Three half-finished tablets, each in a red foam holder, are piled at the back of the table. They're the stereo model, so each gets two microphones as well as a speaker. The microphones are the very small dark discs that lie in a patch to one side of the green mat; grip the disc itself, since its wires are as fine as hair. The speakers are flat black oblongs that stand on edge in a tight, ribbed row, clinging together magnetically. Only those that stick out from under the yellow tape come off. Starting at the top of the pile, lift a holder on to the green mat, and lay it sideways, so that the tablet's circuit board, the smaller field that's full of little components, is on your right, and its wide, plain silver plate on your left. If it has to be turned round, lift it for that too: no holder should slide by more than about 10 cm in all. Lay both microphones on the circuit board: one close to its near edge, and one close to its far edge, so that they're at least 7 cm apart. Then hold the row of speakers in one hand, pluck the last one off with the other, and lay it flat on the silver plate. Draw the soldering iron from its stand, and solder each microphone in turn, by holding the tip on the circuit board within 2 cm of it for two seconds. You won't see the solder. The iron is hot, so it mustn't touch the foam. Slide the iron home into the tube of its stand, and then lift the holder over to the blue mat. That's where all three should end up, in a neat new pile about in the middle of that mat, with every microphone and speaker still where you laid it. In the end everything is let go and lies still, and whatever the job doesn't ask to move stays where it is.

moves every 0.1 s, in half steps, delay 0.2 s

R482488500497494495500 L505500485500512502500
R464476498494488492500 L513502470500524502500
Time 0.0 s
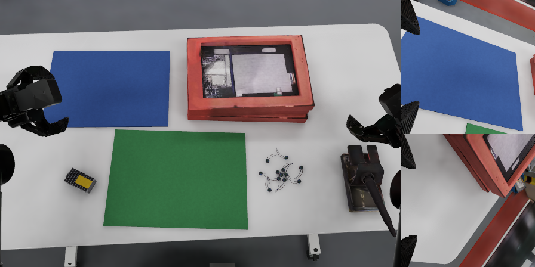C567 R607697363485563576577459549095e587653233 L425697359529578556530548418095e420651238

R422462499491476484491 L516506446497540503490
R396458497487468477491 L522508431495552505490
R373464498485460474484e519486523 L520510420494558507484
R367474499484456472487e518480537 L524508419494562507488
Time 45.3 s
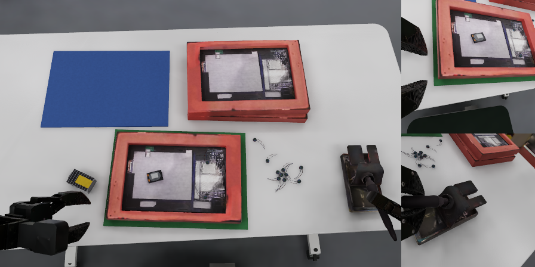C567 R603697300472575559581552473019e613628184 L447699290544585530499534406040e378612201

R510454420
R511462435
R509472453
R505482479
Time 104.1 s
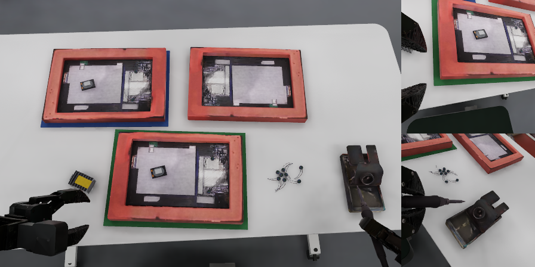C567 R582686285477583551574549454019e606628174 L447699290544584531499535406050e373592219

R342492512478508514490
R341490514478508514490
R341490514478510516490
R340488517480510516490e455574599
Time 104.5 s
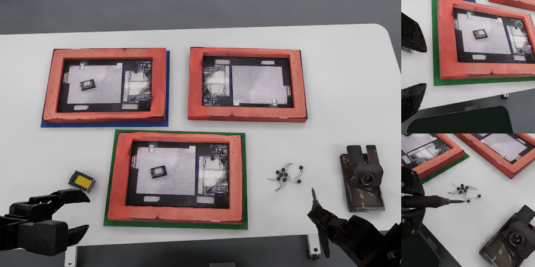C567 R555685288476589538565544438019e602639187 L447699290544584531499535406050e373592219

R342488520480510516490e445568609
R345490516479508512490
R344490518478508514490
R370496514480504506490
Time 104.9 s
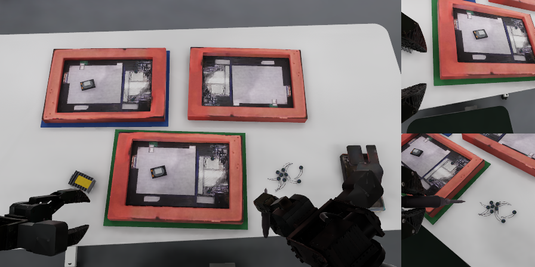C567 R530684292471591529553540425019e597648207 L447699290544584531499535406050e373592219

R383500511483504504490e498464698
R416502510487502501490
R443500508494498499490
R469502499e485492540
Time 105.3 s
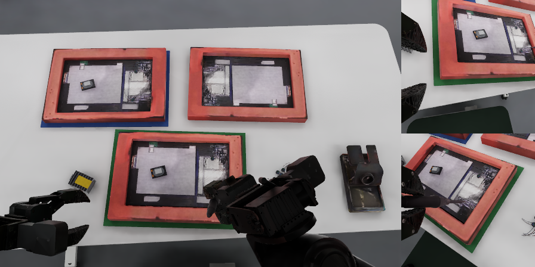C567 R508683295468593519546533417019e597646238 L447699290544584531499535406050e373592219

R485502493
R497504493
R498504491
R498504491
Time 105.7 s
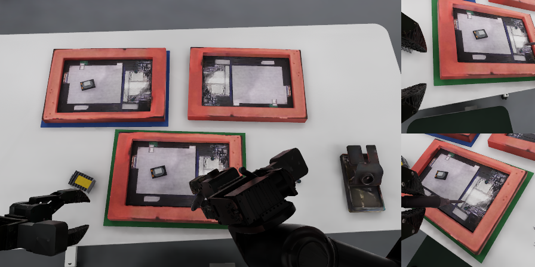C567 R505683296468593519546532417019e595645244 L447699290544584531499535406050e373592219

R498504491
R497504493
R499502496
hold
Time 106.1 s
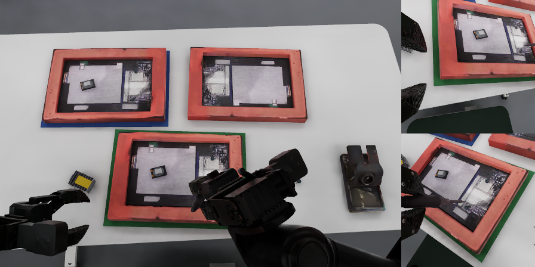C567 R505683295468593518546532417019e595645244 L447699290544584531499535406050e373592219

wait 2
R500506500
R498512500
R500514500
R500514500e516478522
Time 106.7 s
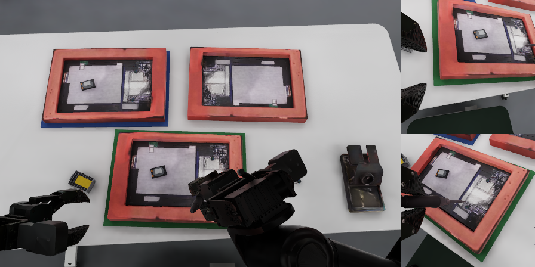C567 R505684295468593518546532418019e596644245 L447699290544584531499535406050e373592219

R500516502e518474529
R503508505
R502504502
R502504502e510482519
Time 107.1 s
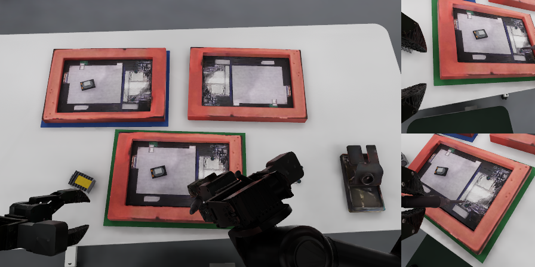C567 R505686295468593518547532418019e598641248 L447699290544584531499535406050e373592219

R502506502e513478523
R503504505
hold
R502504502
